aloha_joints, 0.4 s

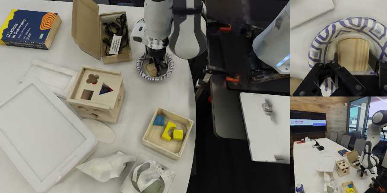R joints -3 48 -1 -144 1 192 -35, 380 -23 11, 0 -1 -100, -50 87 -1, 63. Camera 385 441 679, 4 -44 -90, -100 -7 -1
[-0.054, 0.838, -0.009, -2.509, 0.009, 3.351, -0.615, 0.72]

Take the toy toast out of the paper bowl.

[-0.048, 0.738, -0.008, -2.563, 0.016, 3.304, -0.606, 0.27]
